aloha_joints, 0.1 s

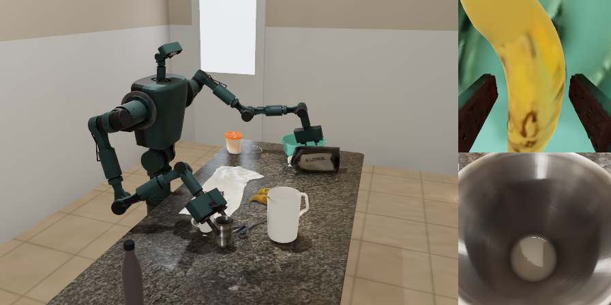R joints 113 -86 65 106 -23 -83 -139, 478 -437 68, 72 -25 -65, -32 -95 0, 66. L joints -148 -83 83 -42 10 79 -79, 632 626 31, 25 19 -95, 97 -4 24, 48. Camera 948 -1679 847, -32 88 -34, 94 34 0
[-2.583, -1.442, 1.444, -0.734, 0.172, 1.373, -1.384, 0.56, 1.965, -1.505, 1.128, 1.847, -0.400, -1.443, -2.430, 0.77]

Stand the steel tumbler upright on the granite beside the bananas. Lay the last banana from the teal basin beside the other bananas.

[-2.592, -1.436, 1.451, -0.691, 0.165, 1.339, -1.390, 0.49, 1.965, -1.505, 1.128, 1.847, -0.400, -1.443, -2.430, 0.65]
